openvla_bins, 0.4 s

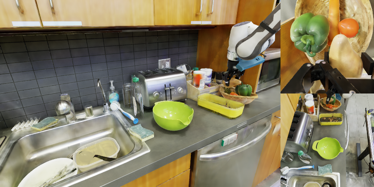R 563 -65 881, 24 78 58, -94 34 -9, 59. Camera 403, -6 -94 -34

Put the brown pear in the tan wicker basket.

130 140 132 127 129 128 55
